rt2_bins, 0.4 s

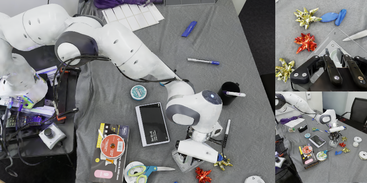R 670 -369 49, -12 -42 -90, -92 39 -6, 26. Camera 448 -536 1046, 3 45 -89, 100 -7 0

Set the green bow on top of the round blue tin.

0 131 132 143 128 128 128 179
